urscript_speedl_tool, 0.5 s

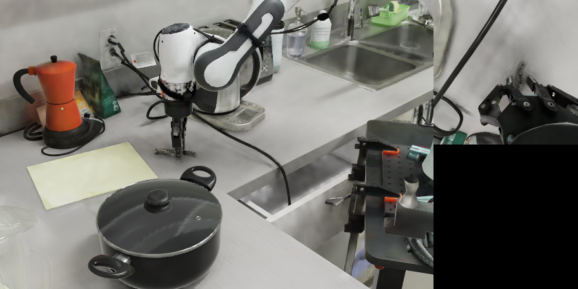R -100 737 1256, 0 100 0, -7 0 -100, 45. Camera 751, 0 50 87, 100 0 0

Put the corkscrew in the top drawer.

speedl(in_tool([0.000, 0.001, 0.001, 0.00, 0.00, 0.00]), a=5)
rq_move(126)
